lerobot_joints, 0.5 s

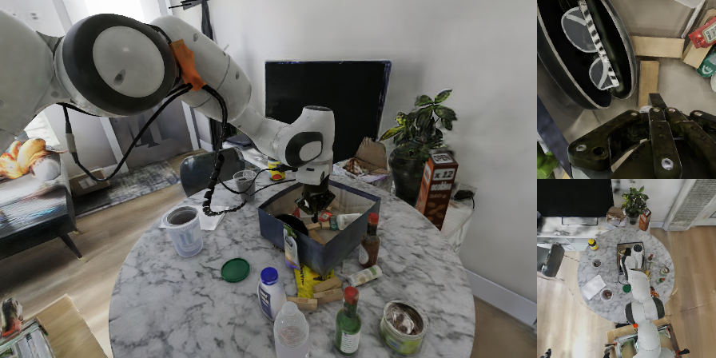R joints 0 52 -9 -80 12 133 107, 719 -92 96, 0 3 -100, 85 -53 -2, 0. Camera 158 -406 587, 66 58 -47, 62 -78 -8
{"j1.pos": -0.5, "j2.pos": 51.9, "j3.pos": -9.2, "j4.pos": -80.3, "j5.pos": 12.4, "j6.pos": 132.7, "j7.pos": 107.3, "grip.pos": 0}

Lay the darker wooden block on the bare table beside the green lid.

{"j1.pos": -0.3, "j2.pos": 53.7, "j3.pos": -9.8, "j4.pos": -78.4, "j5.pos": 11.8, "j6.pos": 132.6, "j7.pos": 108.1, "grip.pos": 0}
